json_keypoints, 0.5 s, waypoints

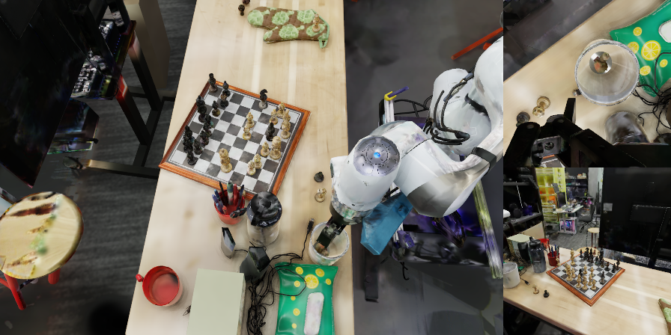R 343 355 225, 0 1 -100, 59 81 1, 88. Camera 512 661 1101, 4 -45 -89, -100 -7 -1
{"arm": {"points": [343.6, 354.0, 344.9, 311.8, 311.6, 224.5, 374.9, 398.7, 225.3]}}

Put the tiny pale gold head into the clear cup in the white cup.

{"done": true}
